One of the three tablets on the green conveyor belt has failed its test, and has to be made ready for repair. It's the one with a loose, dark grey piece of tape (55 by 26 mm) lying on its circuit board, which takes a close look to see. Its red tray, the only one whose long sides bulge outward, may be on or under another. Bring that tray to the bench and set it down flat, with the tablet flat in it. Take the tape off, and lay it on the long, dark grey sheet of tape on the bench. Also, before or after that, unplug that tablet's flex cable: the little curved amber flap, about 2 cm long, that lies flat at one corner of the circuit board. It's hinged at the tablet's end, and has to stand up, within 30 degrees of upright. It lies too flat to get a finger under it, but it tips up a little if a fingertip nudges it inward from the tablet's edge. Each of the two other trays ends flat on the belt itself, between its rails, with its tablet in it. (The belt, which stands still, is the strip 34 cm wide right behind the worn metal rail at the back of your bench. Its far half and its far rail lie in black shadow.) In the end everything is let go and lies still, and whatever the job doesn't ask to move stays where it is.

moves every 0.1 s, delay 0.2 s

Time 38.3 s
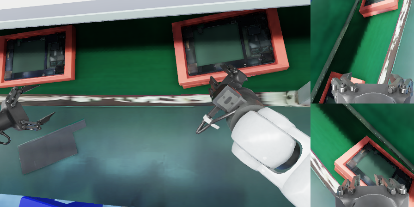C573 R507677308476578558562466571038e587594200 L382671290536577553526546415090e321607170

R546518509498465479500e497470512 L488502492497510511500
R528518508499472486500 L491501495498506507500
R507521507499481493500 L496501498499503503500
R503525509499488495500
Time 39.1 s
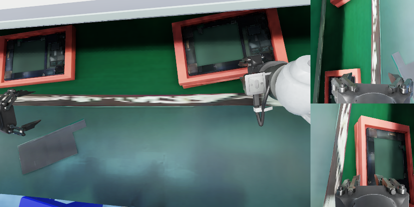C573 R522692313475590536490461592038e584578214 L374672286527587542498544410090e317596175

hold
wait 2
R497503498
R494505497
R491512497
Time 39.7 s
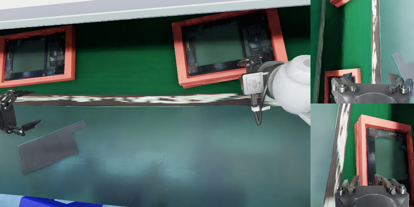C573 R522693313475590535490461592038e583579215 L374672286527587542498544410090e317596175

R489517499
R491519502
R494518504
R496513504
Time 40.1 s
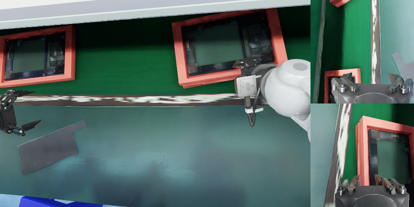C573 R519698313475590536490461591038e582581218 L374672286527587542498544410090e317596175

R497509502
R498505501500500500463
R499502500500500500463
R500501500500500500475
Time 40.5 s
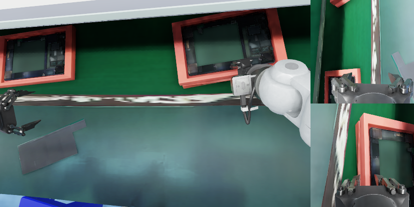C573 R518702314475590535490461592032e579583220 L374672286527587542498544410090e317596175

R500500500500500500486
R500500500500500500486
R500499500500500500486
R500494500
R500488500
R500480501
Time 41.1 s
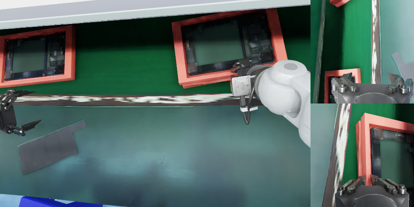C573 R517703314475590535490462592016e579583221 L374672286527587542498544410090e317596175

R500474504
R499480505
R498488506
R499495504
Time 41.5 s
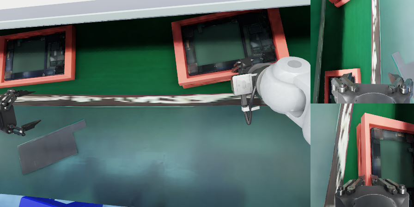C573 R518697313476591534489463592016e581581219 L374672286527587542498544410090e317596175

R499495503
R499495503
R499495503
R499496503
R499498502
hold
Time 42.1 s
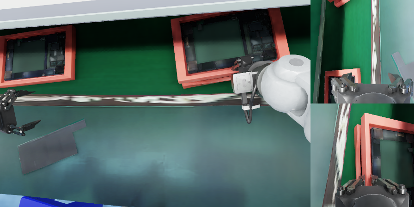C573 R518696314475591535490462592016e581580219 L374672286527587542498544410090e317596175

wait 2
R494500501
R488500501
R473500500
R462501499
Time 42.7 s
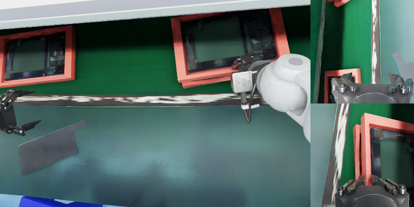C573 R518695314476591535490462592016e581580219 L374672286527587542498544410090e317596175

R448502499
R440502499
R434502499
R433502499e469517527
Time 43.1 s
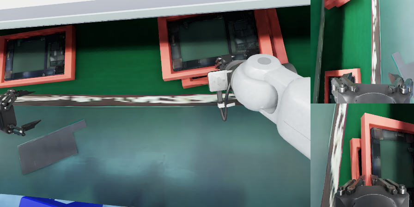C573 R503695316477590536491461592016e575582226 L374672286527587542498544410090e317596175

R434503499e467518526
R435503499
R435503499
R435502500
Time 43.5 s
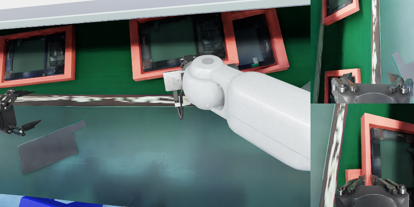C573 R482695317476590536491461592016e565587236 L374672286527587542498544410090e317596175

R435503500
R435503499
R435502499
R436502499500500501490e443488523
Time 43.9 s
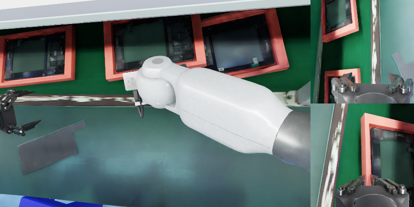C573 R456696318476590535491462592016e547591247 L374672286527587542498544410090e317596175

R445506500e446489518
R454509502502498499490
R472521501
R486531498
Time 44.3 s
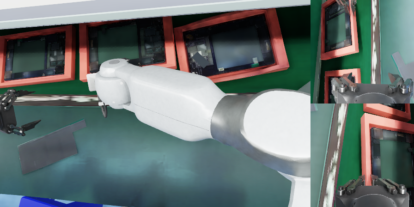C573 R433697319475590535492462592016e528591255 L374672286527587542498544410090e317596175

R498532498e484511499
R501527499e487507500
R500518500
R500512500
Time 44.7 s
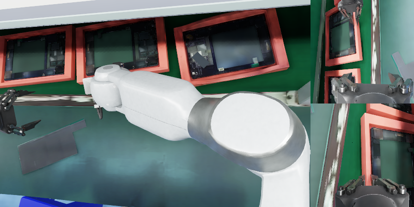C573 R428707320475590535491461592016e520595255 L374672286527587542498544410090e317596175

R500507498
R500504499
R500504499
R501504498
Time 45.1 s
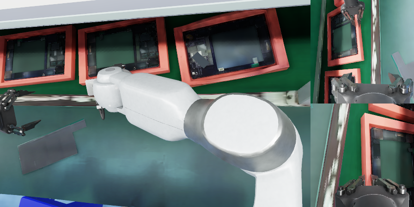C573 R427710320475590536491461592016e518596255 L374672286527587542498544410090e317596175

R501504498
R501503498
R501503499
R500502499
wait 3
R500501499500500499515
R500500499500500499515
R500500499500500500513
hold
R504492497
